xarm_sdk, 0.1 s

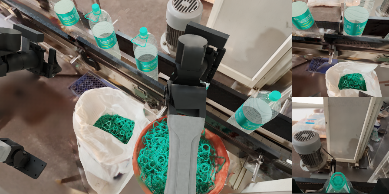R 493 -196 360, 93 -9 -36, -8 -100 4, 48. L 335 306 230, 75 1 -66, 0 -100 -2, 73. Camera 96 -208 847, 41 20 -89, 44 -90 0
right.set_servo_cartesian([493.2, -195.8, 359.6, 173.6, -68.6, 1.3])
right.set_gripper_position(553)
left.set_servo_cartesian([335.1, 306.5, 229.9, -178.3, -48.9, -1.4])
left.set_gripper_position(842)

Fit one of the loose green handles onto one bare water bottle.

right.set_servo_cartesian([493.2, -195.9, 351.5, 174.0, -68.4, 1.1])
right.set_gripper_position(484)
left.set_servo_cartesian([335.0, 306.5, 229.7, -178.3, -48.8, -1.4])
